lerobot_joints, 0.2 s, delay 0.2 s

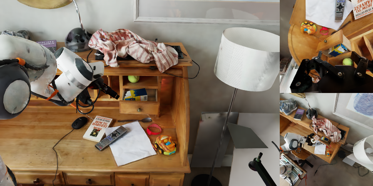R joints -40 0 29 -128 -53 151 72, 611 -168 320, 41 -48 -77, 68 73 -9, 88. Camera -282 -397 983, 81 9 -58, 12 -99 1
{"j1.pos": -40.3, "j2.pos": -0.4, "j3.pos": 28.8, "j4.pos": -128.4, "j5.pos": -53.1, "j6.pos": 151.2, "j7.pos": 72.0, "grip.pos": 100}

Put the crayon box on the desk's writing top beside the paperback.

{"j1.pos": -63.8, "j2.pos": 13.8, "j3.pos": 44.5, "j4.pos": -120.8, "j5.pos": -72.9, "j6.pos": 163.2, "j7.pos": 91.1, "grip.pos": 100}
